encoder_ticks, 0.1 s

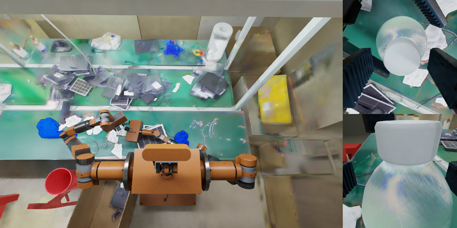R joints 120 -114 -145 -44 96 26 -88, 306 353 138, 15 97 -19, 99 -15 -1, 88. L joints -119 -51 146 -140 -51 114 67, 313 351 183, 0 0 -100, -57 82 0, 54. Camera -33 -8 1342, 36 -1 -93, 0 -100 1
3415,753,402,1542,3140,2340,1046,88,693,1468,3712,450,1469,3341,2809,54

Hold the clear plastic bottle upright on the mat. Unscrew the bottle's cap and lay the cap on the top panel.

3416,753,402,1542,3141,2341,1046,82,697,1466,3707,451,1472,3345,2812,48
